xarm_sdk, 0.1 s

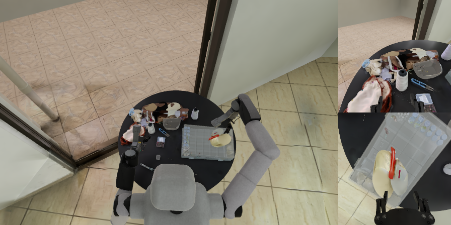R 500 -314 181, -7 16 -98, 88 48 1, 63. L 474 214 128, 82 -12 -55, -14 -99 1, 70. Camera -106 22 1327, 53 1 -85, 1 -100 -1
right.set_servo_cartesian([499.9, -314.2, 180.8, 179.4, -10.0, 118.7])
right.set_gripper_position(767)
left.set_servo_cartesian([473.8, 213.8, 127.7, 179.3, -56.5, -7.7])
left.set_gripper_position(850)

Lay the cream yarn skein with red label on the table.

right.set_servo_cartesian([498.0, -315.7, 156.1, 180.1, -9.9, 118.8])
right.set_gripper_position(764)
